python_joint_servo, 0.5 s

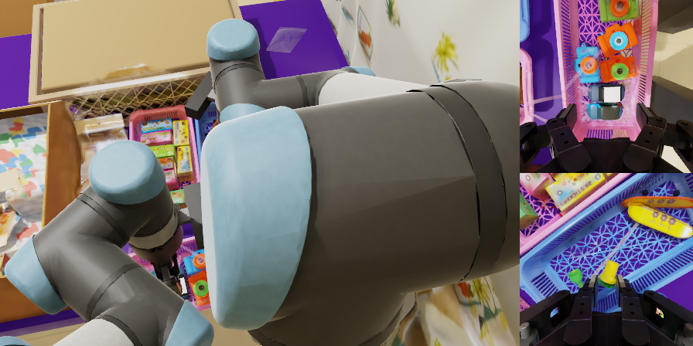R joints -175 -71 113 -131 -90 -55, 515 -17 67, 0 -1 -100, 87 -49 0, 21. L joints -223 -112 146 -124 -90 36, 286 117 97, 0 0 -100, -98 -18 0, 69. Camera -2 -3 806, 54 -5 -84, -10 -99 0
right.servo_j([-3.049, -1.246, 1.964, -2.285, -1.577, -0.962])
right.gripper.move(0.021)
left.servo_j([-3.890, -1.957, 2.550, -2.165, -1.573, 0.637])
left.gripper.move(0.069)

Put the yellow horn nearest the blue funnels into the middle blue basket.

right.servo_j([-3.050, -1.193, 1.996, -2.370, -1.578, -0.963])
right.gripper.move(0.005)
